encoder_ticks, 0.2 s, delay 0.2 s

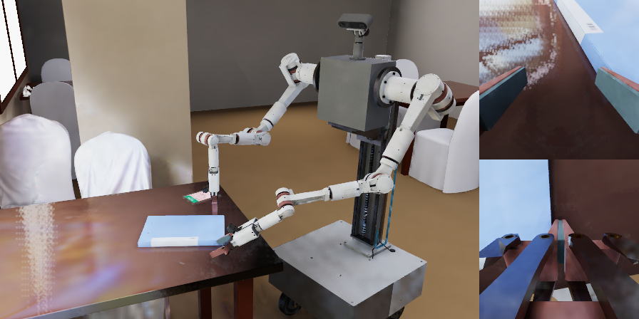R joints 144 -97 -92 -47 -1 101 41, 659 -201 15, 1 2 -100, -56 -82 -3, 0. L joints -125 -92 129 -51 -50 31 37, 828 52 18, 53 -62 -58, -76 -65 0, 78. Torso joints 558. Base. Camera 1575 1203 864, -56 -75 -34, -80 60 0
3689,949,1004,1511,2034,3195,2509,0,629,1003,3520,1465,1480,2402,2464,78,558,0,0,2048

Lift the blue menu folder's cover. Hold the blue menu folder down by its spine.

3696,945,1004,1523,2032,3189,2511,0,629,1003,3520,1465,1480,2402,2464,78,558,0,0,2048
